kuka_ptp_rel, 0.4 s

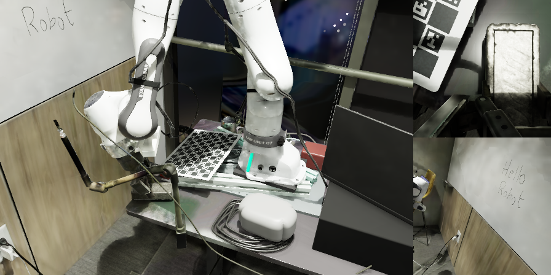R joints 25 22 13 -142 -2 141 13, 273 245 29, -35 -16 -92, -44 90 1, 45. Camera -249 947 790, 36 -76 -55, -90 -43 0

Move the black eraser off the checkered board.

PTP_REL {A1 0.39, A2 0.10, A3 -0.30, A4 0.09, A5 0.20, A6 0.04, A7 -0.08}
GRIP(4.3)
